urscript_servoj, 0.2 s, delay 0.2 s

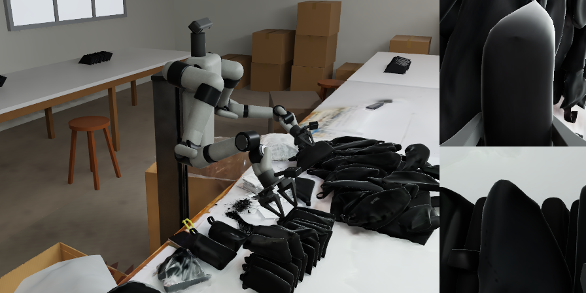R joints 12 27 41 -123 26 77 -10, 463 -487 181, 61 -22 -76, -33 -94 0, 89. L joints 22 39 22 -110 87 50 -6, 488 292 109, 74 -50 -46, 9 -59 80, 37. Torso joints 679. Base. Camera 587 -1801 861, -24 91 -34, 97 25 0
servoj([0.2157, 0.4790, 0.7103, -2.1503, 0.4495, 1.3483, -0.1708]) # right
rq_move(4) # right
servoj([0.3784, 0.6771, 0.3916, -1.9112, 1.5160, 0.8683, -0.1091]) # left
rq_move(151) # left
set_torso([0.679])
set_base([0.000, 0.000, 0.0000])

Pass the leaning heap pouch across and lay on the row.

servoj([0.2389, 0.4411, 0.7527, -2.1779, 0.4846, 1.3341, -0.1963]) # right
rq_move(58) # right
servoj([0.4074, 0.6771, 0.4524, -1.9861, 1.5929, 0.9058, -0.0221]) # left
rq_move(255) # left
set_base([0.000, 0.000, -0.0003])
